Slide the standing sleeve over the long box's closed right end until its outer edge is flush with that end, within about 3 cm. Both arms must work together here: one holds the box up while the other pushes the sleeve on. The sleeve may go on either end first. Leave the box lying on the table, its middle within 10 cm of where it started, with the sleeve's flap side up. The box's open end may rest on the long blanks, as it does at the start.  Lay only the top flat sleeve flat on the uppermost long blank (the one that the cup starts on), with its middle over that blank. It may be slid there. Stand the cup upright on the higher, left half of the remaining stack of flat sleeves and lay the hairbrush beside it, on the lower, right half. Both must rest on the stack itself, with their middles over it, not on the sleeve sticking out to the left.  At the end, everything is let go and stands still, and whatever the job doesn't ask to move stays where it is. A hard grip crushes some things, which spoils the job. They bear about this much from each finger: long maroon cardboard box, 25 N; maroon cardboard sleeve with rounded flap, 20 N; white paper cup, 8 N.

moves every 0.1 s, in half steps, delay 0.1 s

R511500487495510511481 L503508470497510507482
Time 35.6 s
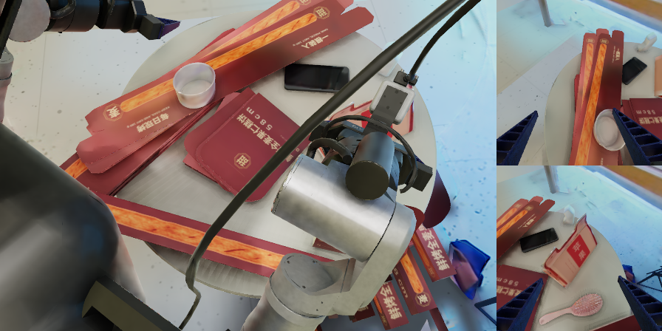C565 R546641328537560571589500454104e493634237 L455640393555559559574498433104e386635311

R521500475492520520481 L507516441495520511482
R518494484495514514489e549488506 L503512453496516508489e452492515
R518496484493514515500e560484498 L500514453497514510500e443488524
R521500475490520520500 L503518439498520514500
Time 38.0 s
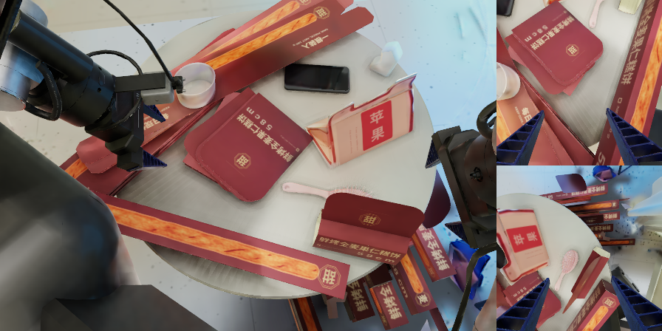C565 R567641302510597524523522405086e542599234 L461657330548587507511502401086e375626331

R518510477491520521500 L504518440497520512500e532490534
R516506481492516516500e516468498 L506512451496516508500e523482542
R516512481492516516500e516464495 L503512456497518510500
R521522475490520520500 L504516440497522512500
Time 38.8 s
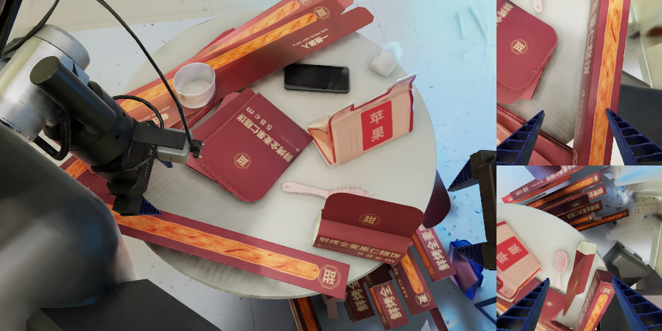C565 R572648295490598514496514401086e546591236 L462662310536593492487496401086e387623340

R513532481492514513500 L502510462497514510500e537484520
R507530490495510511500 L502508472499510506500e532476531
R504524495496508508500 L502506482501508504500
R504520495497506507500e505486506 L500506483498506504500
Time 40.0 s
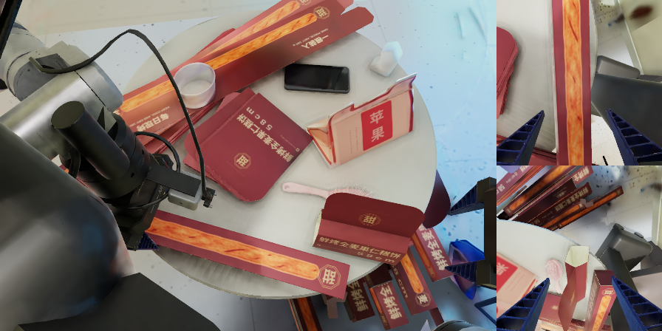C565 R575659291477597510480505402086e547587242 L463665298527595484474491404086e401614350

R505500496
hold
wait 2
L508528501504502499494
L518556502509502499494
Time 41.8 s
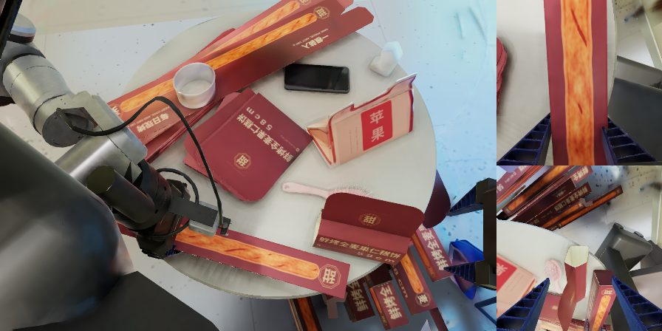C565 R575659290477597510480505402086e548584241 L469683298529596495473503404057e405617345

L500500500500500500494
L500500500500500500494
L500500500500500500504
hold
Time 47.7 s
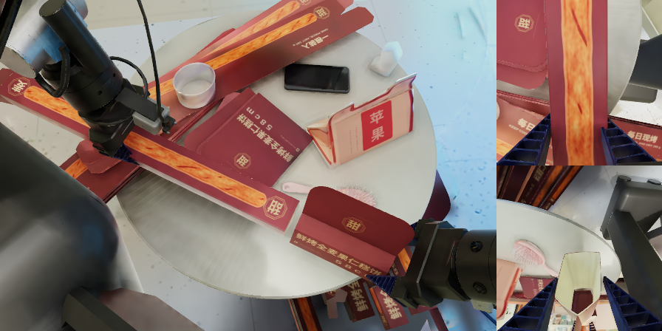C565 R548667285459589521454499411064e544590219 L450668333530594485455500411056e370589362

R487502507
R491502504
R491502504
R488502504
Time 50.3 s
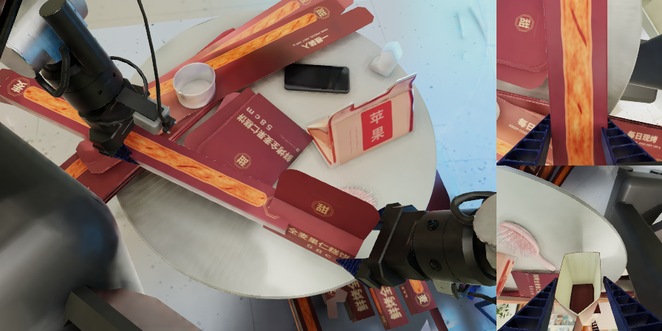C565 R535667291458589521452498412064e543592218 L450668333530594485455500411057e370589362

R441502528
R449500525
R453498524
R450500526
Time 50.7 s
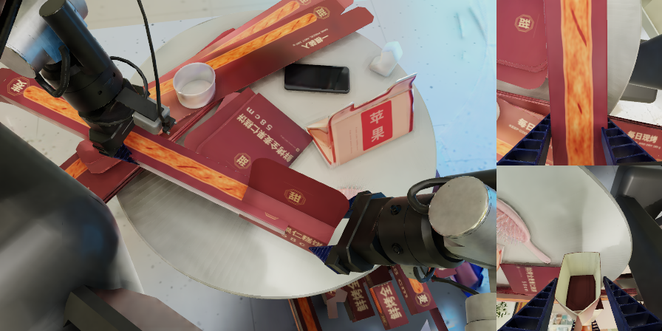C565 R525667296458589520452498412064e542594219 L450668333530594485455500411056e370589362

R448498527
R472498515
R478498511
R477500512
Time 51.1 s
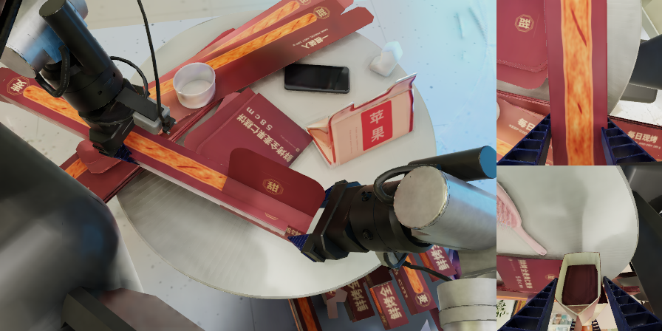C565 R517667300458589520453498412064e541596221 L450668333530594485455500411056e370589362

R473498514e493518507
R481498511e493516507
R484498509
R489500505
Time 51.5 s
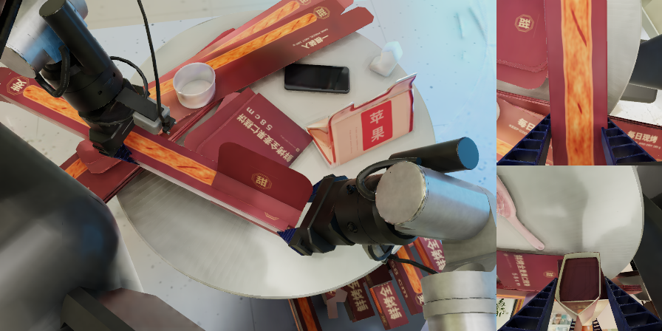C565 R513667302458589521453498412064e541598222 L450668333530594485455500411056e370589362

R489500505
R489498505
R489498505
R490498507
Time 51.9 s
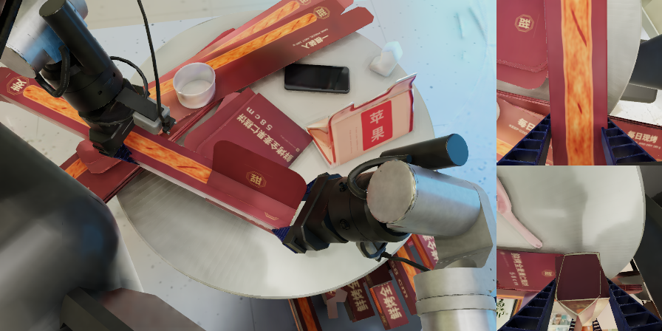C565 R511668303458589520453498412064e540599223 L450668333530594485455500411056e370589362

R495498506
R498498504
hold
hold
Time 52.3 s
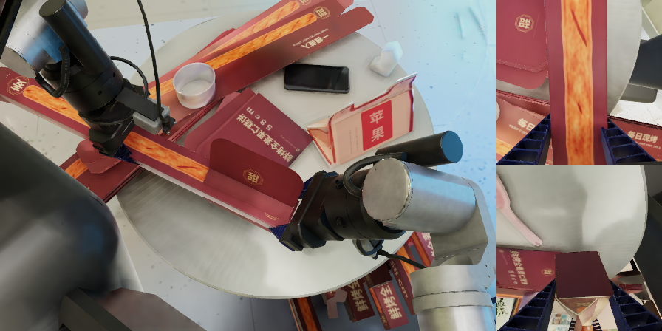C565 R510667304458589521453498412064e540599223 L450668333530594485455500411056e371590362

hold
R517506483500496500500 L513504473500496500500
R535512467500492500500 L526508447501492502500
R546518454497492502500 L532508432500492503500
R531512471 L518506457
R533512471498496501500 L518506460501496502500
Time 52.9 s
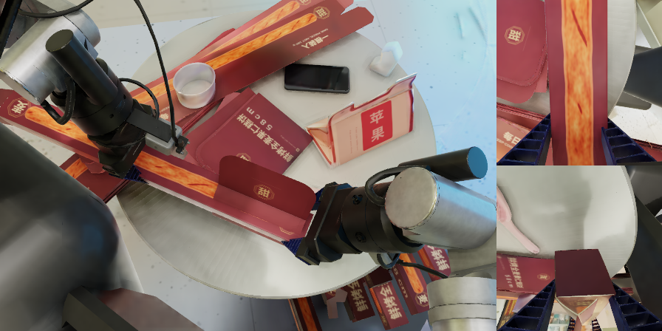C565 R515669298456588518458498409064e540598221 L455670324530594486460499408057e379597361

R540514464501492502500 L526508447500492503500
R549518455497492502500 L532508432498492501500
R533510471 L520506459
R532510472498496501500 L520508459500494503500e541538475
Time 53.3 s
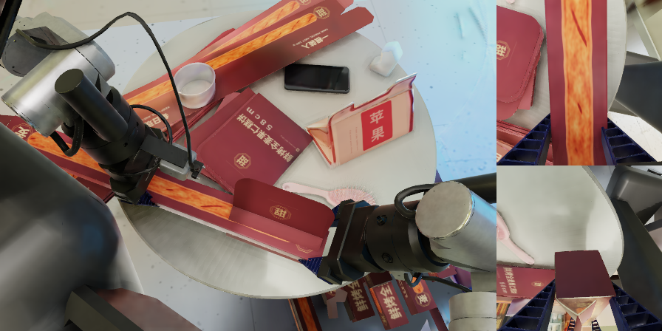C565 R522672292454587515464497407064e541597220 L460671314530595488465499406057e390604358

R540514466501492502500 L527512446501490504500e557546463
R544516458498492501500 L529512435500490503500
R530510473 L516510461
R523516481501498502500 L513516473501496502500
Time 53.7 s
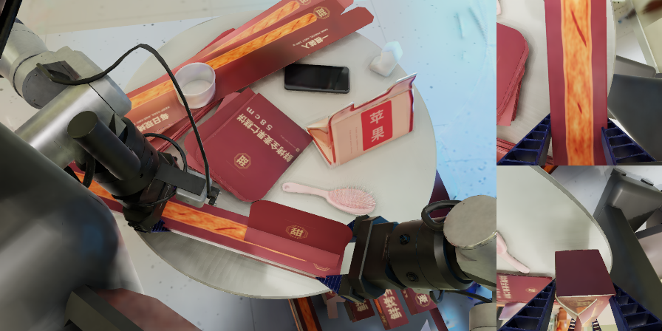C565 R528675285452587513469497405064e541597219 L466673303529595490471499404057e400612352

R523522484 L511522475504496502500
R519522482501498502500 L511524475
R512516486 L504518482501498502500
R506516495502500499500 L499518491
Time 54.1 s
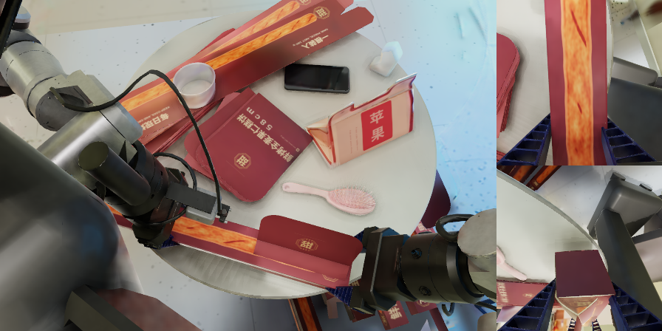C565 R532679282452587513472499404064e540598220 L469676299529595492473500404057e405615348

R503518498 L498520497503500500500e507496503
R500518497503502500500 L496520498e507494503
R502514499e490516497 L497514500
R502512499503502500500 L497512500503500500500
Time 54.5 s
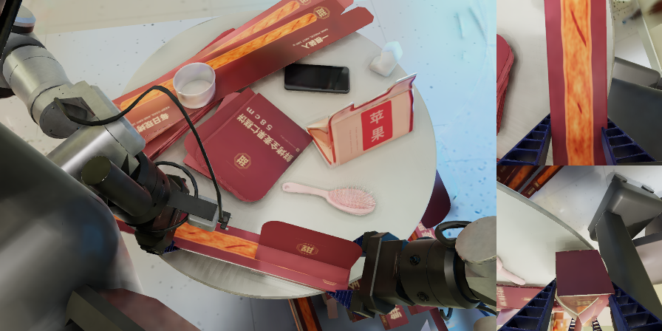C565 R533682282452587514472500404064e539599220 L469680298529595494474502404057e406615347

R503510500 L500514500
R502512499502500499500 L498514497
R503512500 L497514500502500499500
R502508499 L496508498
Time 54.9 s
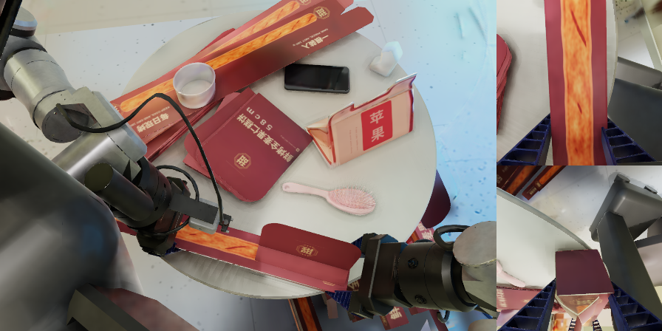C565 R533684282452586516472502404064e538601220 L469682298530595495474503404057e406615347

R502506499 L496504498
R502506499 L496502498
R500506497 L496502498
R500506497 L496502498
R502506499 L496502498
R503506498 L496502498
R502506496 L496502498
R500506497 L496502498
R502506499
R503506498
R503506498
R502506496502502499519 L499502498501500502523
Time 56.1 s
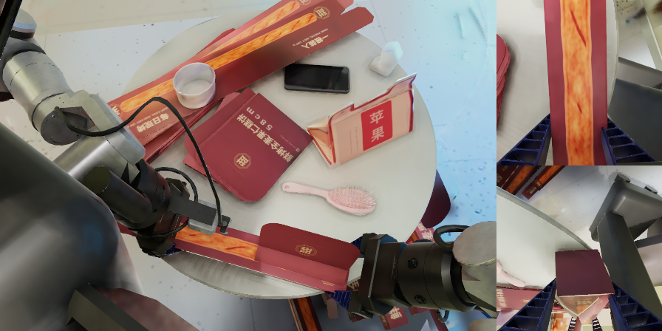C565 R533684282452586516472502404064e538601220 L469682298530595496474504404057e405616346

R502506496502502499519 L499500498501500502523
R500502497500500500513 L504498502500498500515
L505498506
L504500505
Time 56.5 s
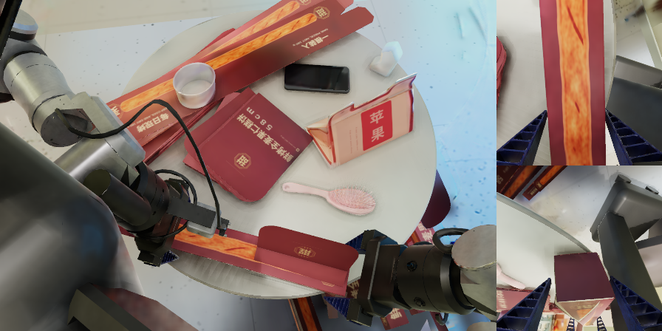C565 R533685282453586516471503404082e538601219 L468683298529596495473503404078e405616346

hold
hold
R527466486497500492500 L494462505491500501500
R554432476495500486500 L487426509481500504500
R564420496495502484494 L494418529481498504515
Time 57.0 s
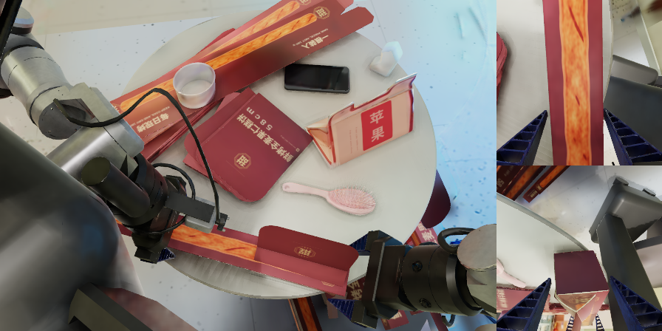C565 R537680280455588515471502404082e539599219 L467678298527596491474498403078e404614348

R551428515495506486494 L495430538482496503515
R533442543496508491487 L499456550492488503509
R522454558496512495487 L505474555501480504500
R514464561498512497487 L503484552502480506500
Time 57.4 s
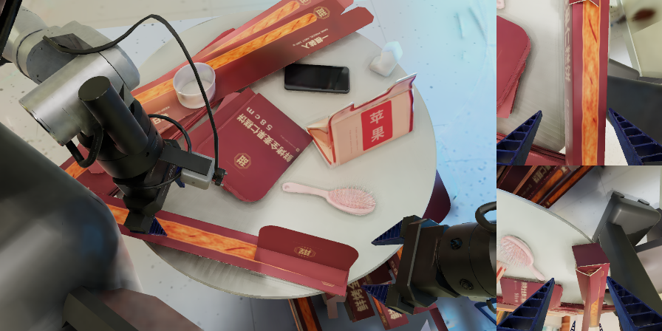C565 R546667284463592514466500406070e543591220 L465667306525595483480488403093e399607355

R506474563496512495487 L503488562502480506500
R496480570495514494487 L503492572503476508500
R491484559496510495489 L503494562503480508500
R476494552496506495494 L503494559502482506500e496472518
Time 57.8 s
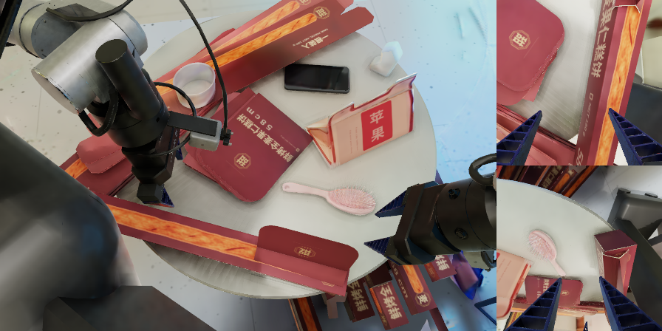C565 R546662297468594514457499410051e545591228 L466665318522597488496488401093e398604358

R461506553494508492500 L504494566502480506500e494468519
R459508552497506492500 L504494564504480505500
R458512548497506492500 L504494556502480506500
R452518547496508491500 L502494558502480506500
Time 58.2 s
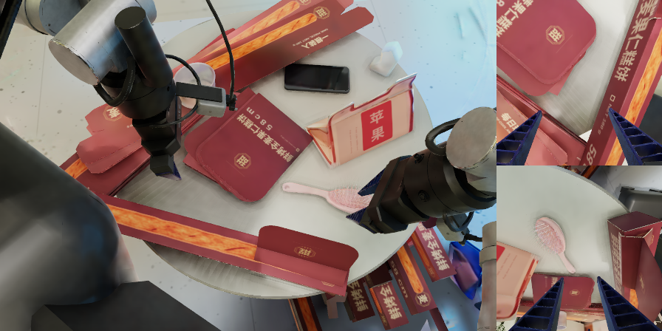C565 R540664307473596512451498413047e545594235 L466664330519598492510490401093e397599361

R444520548497506492500 L502492565502480506500
R465510530 L501494539501488504500
R467510529496504495500 L502494540502488503500e505476511
R459516539494508492500 L504494549502484506500e505472511
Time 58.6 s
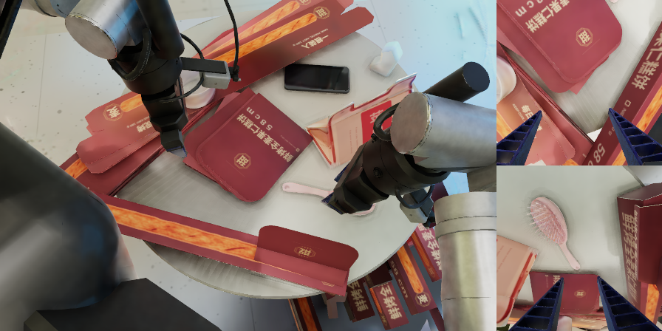C565 R532667314478597511446497416047e543597241 L466663339516599494522491403093e396597362

R441518548495506494500e476532552 L502494565503480508500
R465510527498502494500e482522530 L500498537501488504500
R464510529499504496500 L501496539502488503500
R459518539494508492500 L502494550502484506500
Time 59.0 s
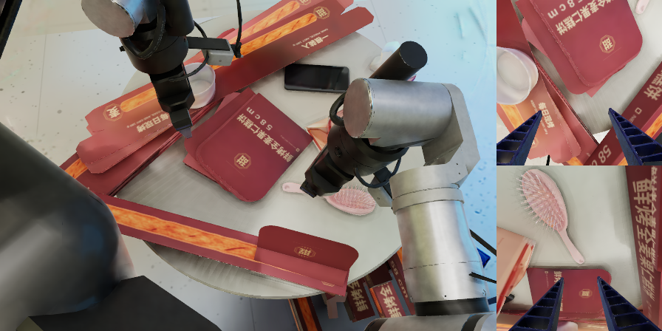C565 R524671321484598509442498419047e539602249 L467662349513599497532493406093e397593364

R444520545494506492500 L504492564502480506500
R450524543495506494500 L504492566502478506500
R455526537 L502492565502478506500e517474507
R463524531498502497500 L504492556502482506500e517472507
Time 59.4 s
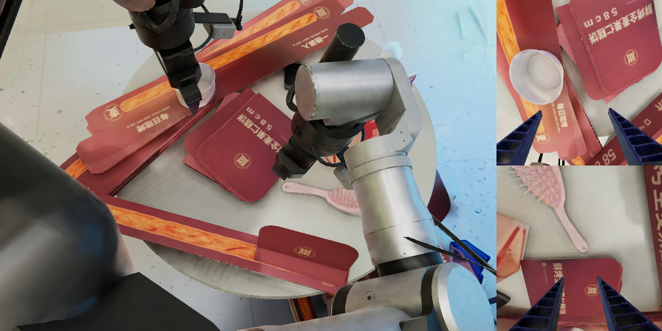C565 R513675330488599506438498422047e534605258 L467661361508600499546496411093e399590364

R481514518 L501496536502490503500
R485512513 L502498526501492504500
R488514514 L502498526501492504500
R483514514 L501496529502492503500
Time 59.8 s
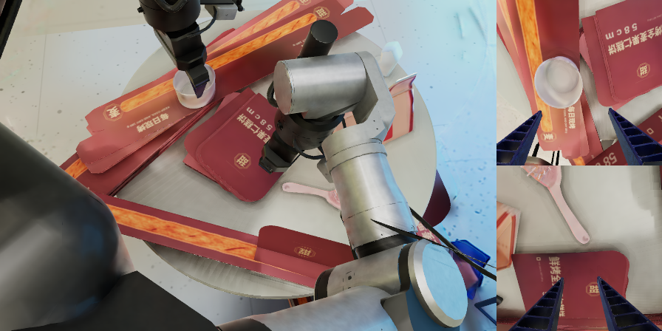C565 R509679333490599505437498422047e531607263 L467660369505600501554498416093e402587365

R489510513 L501498522501494502500
R493508510 L500498517500494503500
R493508507 L501498514e508482504
R493506507 L502496513501496502500e505480504
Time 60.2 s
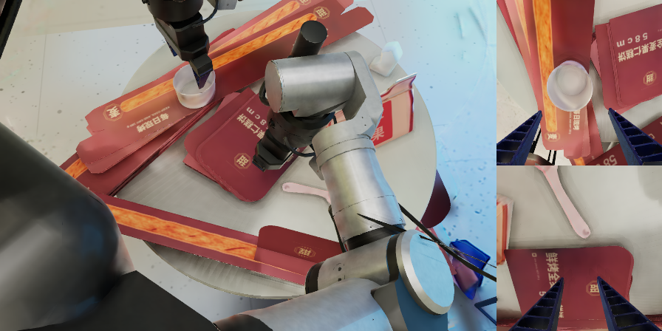C565 R507681335490599505437498422047e529608265 L467660373503600501558499418093e404586365

R493506507 L499496516
R496504508 L499498513501496502500
R495506506 L501500512
R496504505 L500500507
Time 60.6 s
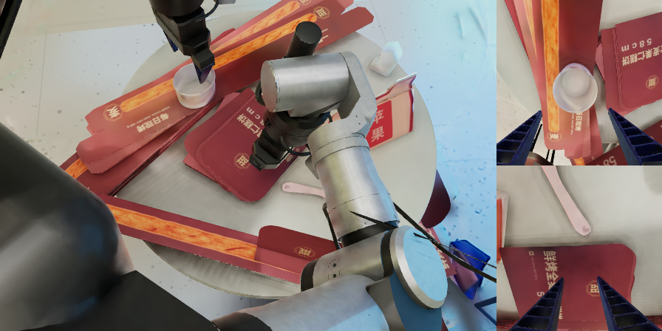C565 R505682336490599505437498422047e528608266 L467660375502600502560500420093e405584366

R498500504 L501500502
hold
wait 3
R500504503500502500505
R498510504500502500505
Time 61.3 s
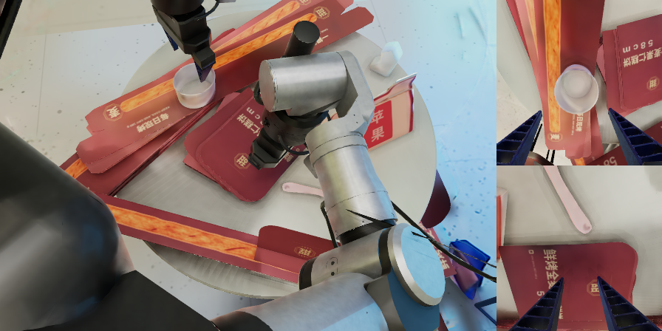C565 R505683337490599506437498422048e527608267 L467660376502600502560501420093e405584365

R498512504
R498508501
R498508501
R500510503
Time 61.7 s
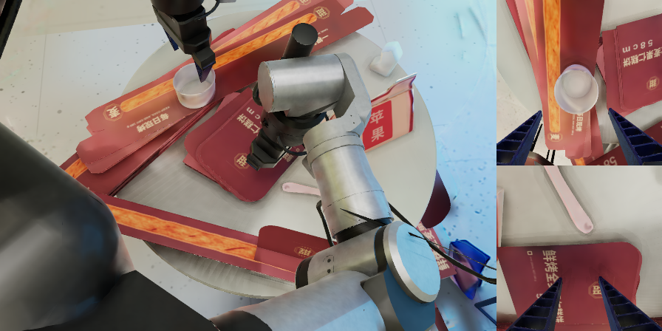C565 R505684338490599506436498423052e527609268 L467660376502600502560501420093e405584365

R500512503
R498508501
R498506501
R498506501
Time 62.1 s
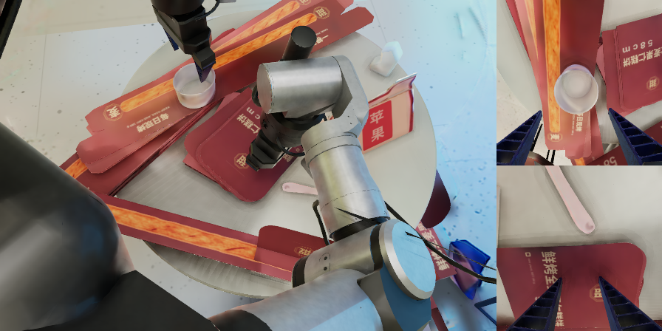C565 R504686338490599506436498423052e526609268 L468660376502600502560501420093e405584365

R500508500
R500508500
R499508498
R499508498
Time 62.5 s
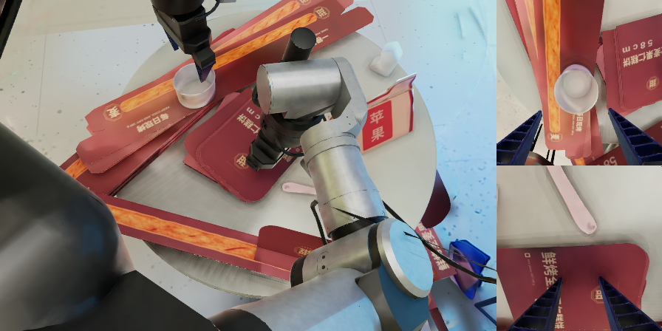C565 R504687339490599506436498423052e525609268 L468660376502600502560501420093e405584365

R500500500
R500500500
R500498500
hold
R506494491 L500524500
R514490482500498503500 L501550502
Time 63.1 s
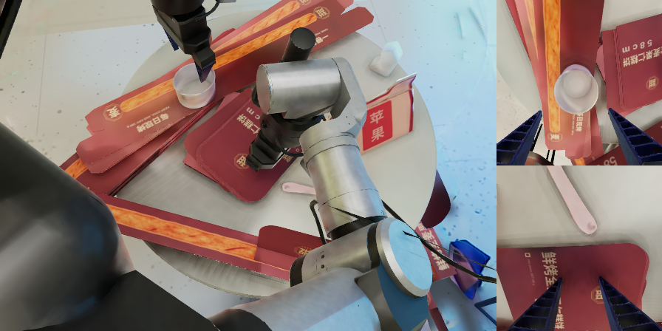C565 R504687338490599506437498423052e526609268 L468660376502600502560500420093e405584365

R534498468 L497568500498502501500
R550506459 L497566500
R553512454 L496558501500500500495
R553512457 L496550501500500500495
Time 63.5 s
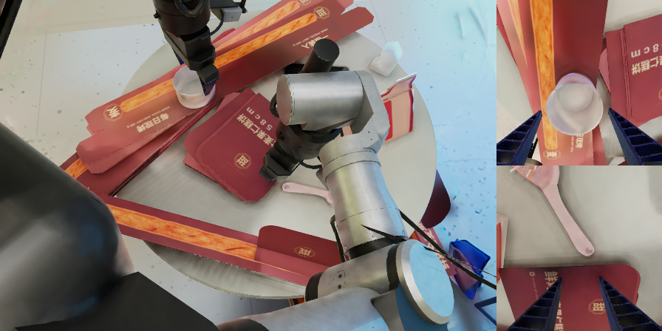C565 R511687332489599505437497422052e529609262 L469672376503600502559500419092e407589363

R530508473 L494528499500500500495
R510502490 L496510498498498501495
L497502502500498500495
L498502501500500500495
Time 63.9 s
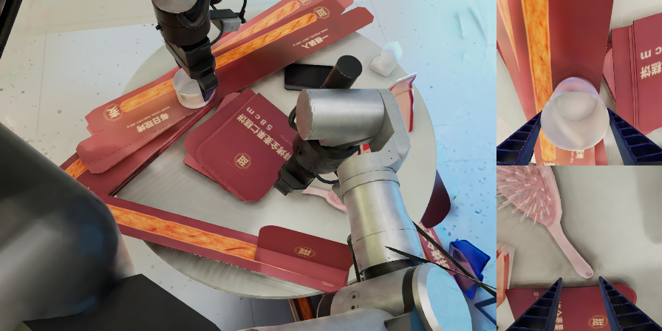C565 R517688328489599505437497422052e532609258 L468677376503600502559500419085e407592362

L498500501500500500495
L498500501500500500495
L498500501500500500495
hold
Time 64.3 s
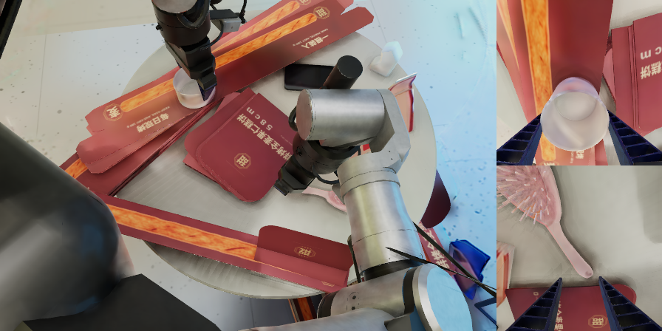C565 R517688328489599505437497422052e532609257 L468677376503600502559499419078e407592363

hold
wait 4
R498508501 L500472500
R497516502 L498444501
R491512504 L506430518
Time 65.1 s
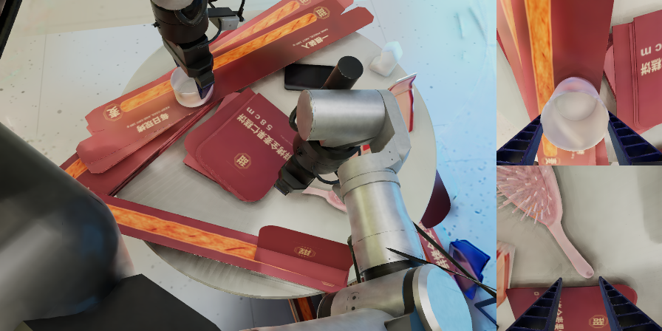C565 R517689328489599506437497422052e532609257 L467674376502600501559500419077e406590363

R487504507 L508434531
R487498509 L504444549503498498500
R490496510e489508508 L504456556
R490498507e489508505 L502466550
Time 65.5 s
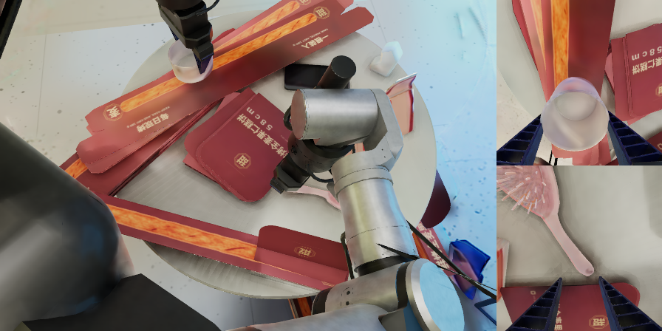C565 R515690329489599506437497422052e531610259 L468662383503600503559500419077e406584365

R494500505 L504480529
L504484522500500497500
L504484522
L504480526
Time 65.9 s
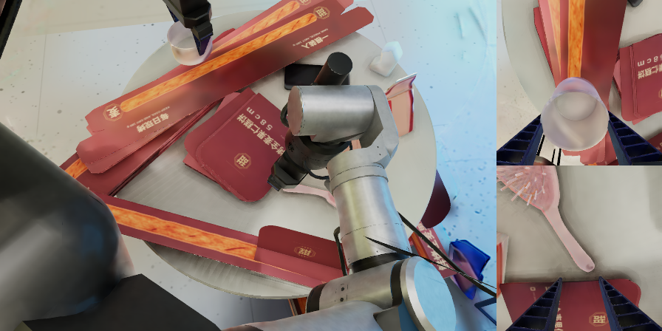C565 R514689330489599506437497422052e530610260 L467658390504600503559500419077e408581365

L504484522
L505488514500498497500
L504490512
L504490512
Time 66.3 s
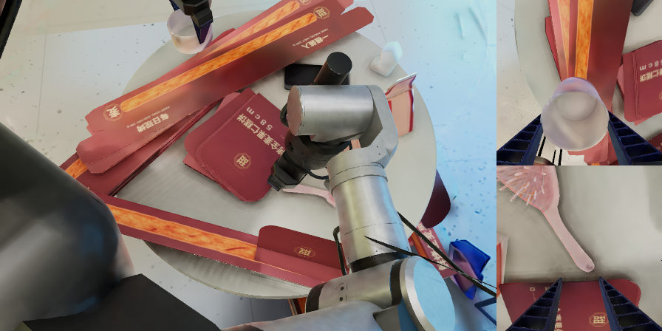C565 R514689330489599505437497422052e529610260 L468655394505600503559500419077e409580366

L504492509
L505492506
L505492506
L505492506
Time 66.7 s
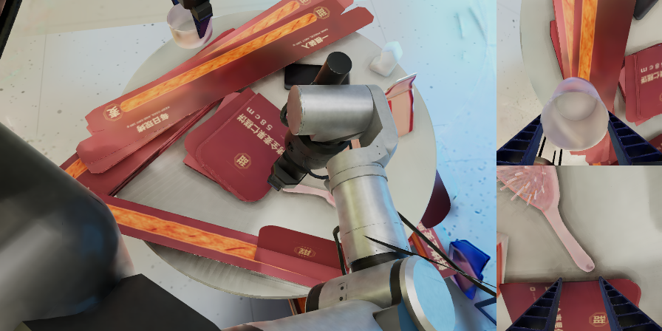C565 R514689330489599505437497422052e529610260 L467654396505600504559500420077e409579366

L505496504
L503498500
L503498498
L503498498
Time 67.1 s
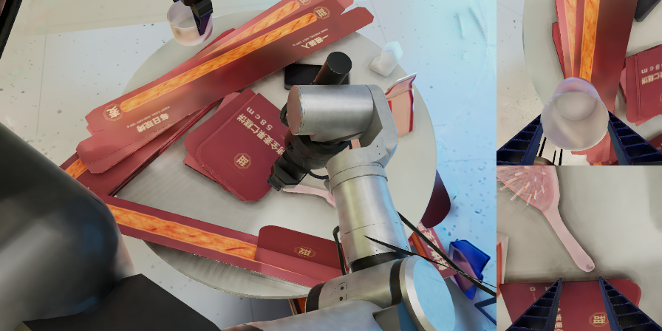C565 R514689330489599505437497422052e529610260 L468653397505600504559500420077e410579365

hold
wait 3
R497498502
R494498505
R492498506
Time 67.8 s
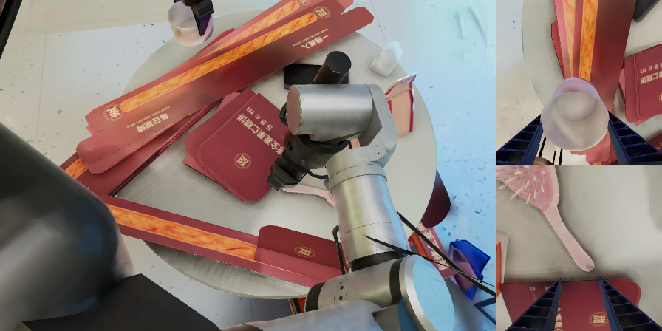C565 R513689330489599505437497422052e529610260 L468653397505600504559500419077e410578365

R492498506
R492498506
R492498506
R495500504
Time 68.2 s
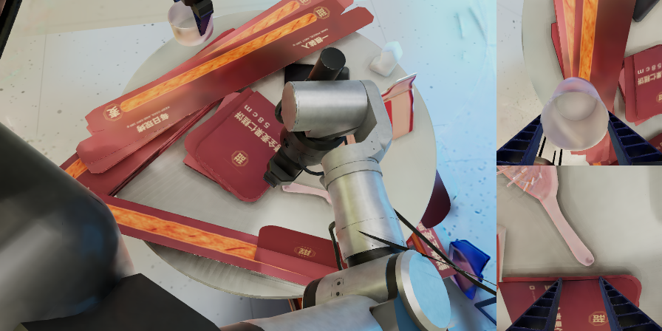C565 R512689332489599505437497422052e529610261 L468653397505600504559500419077e410578365

hold
hold
hold
R491498509
R482496516
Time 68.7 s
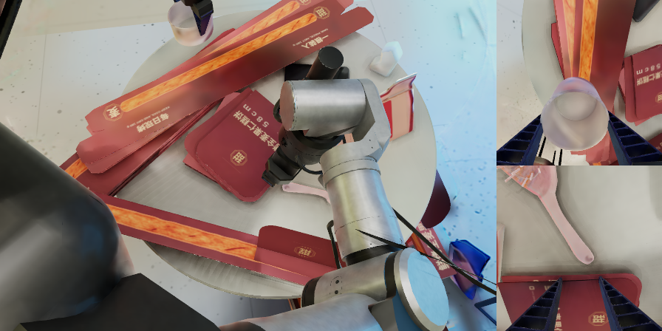C565 R511689332489599505437497422052e528611262 L468653397505600504559500420077e410578365

R472494523
R469494525
R465492527
R467492526
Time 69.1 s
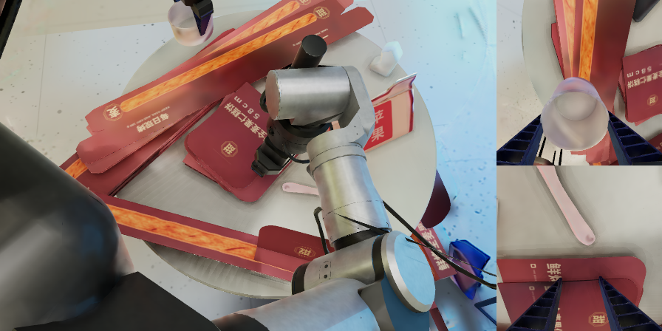C565 R506688337489599505437497422052e525611267 L468653397505600504559500420077e410578365

R467492526
R468492528
R467492529
R467492526
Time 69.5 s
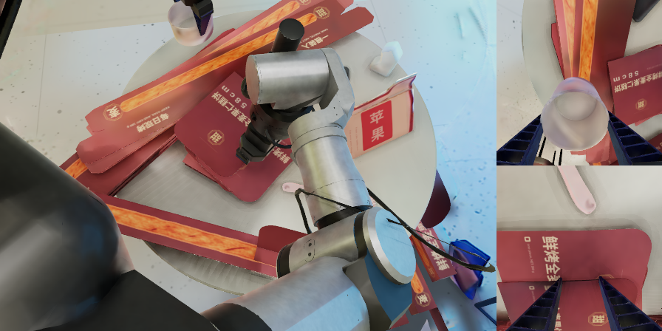C565 R499686342489599505437497422052e521610273 L468653397505600504559500420077e410578365

R459488532500502500500
R454484538500504500500
R454486538502504499500
R462490533500506500500
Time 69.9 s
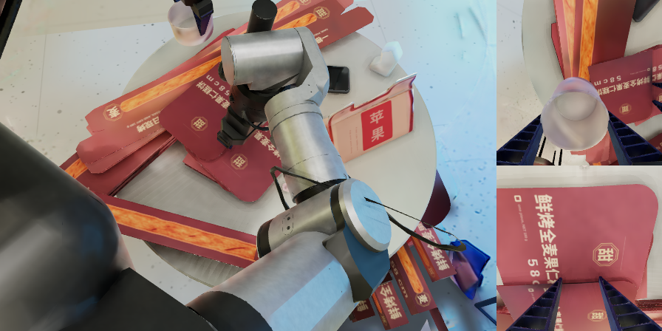C565 R490683349489599506436497424052e516609280 L468653397505600504559500420077e410578365

R461494531500506500500
R465494533500506500500
R478496521
R483498517504504502500
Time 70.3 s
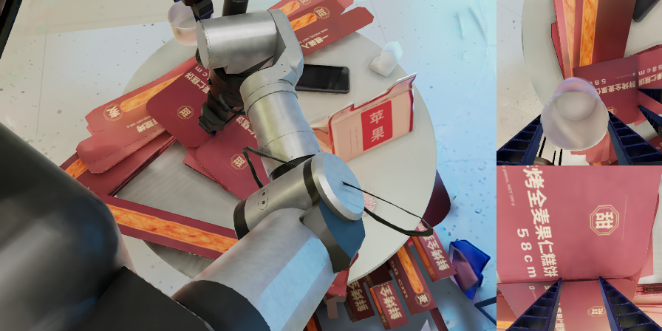C565 R482682355489599506433497426052e510607286 L468653397505600504559500420077e410578365

R478500518505504504500
R474500519504502505500e497490510
R488500511e506486508
R497500510503500500500
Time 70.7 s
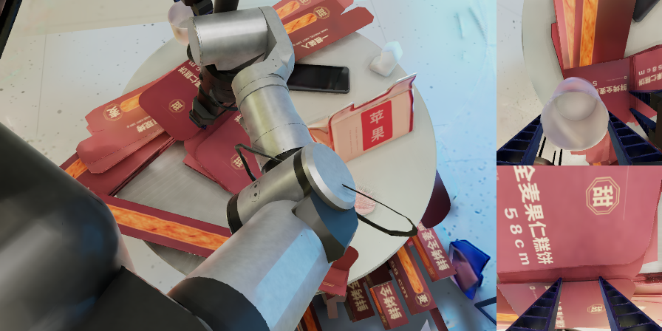C565 R478682359487599508431497427052e508606287 L468653397505600504559500420077e410578365

R494502509
R491500509504500502500
R489500508
R490500507e506490505
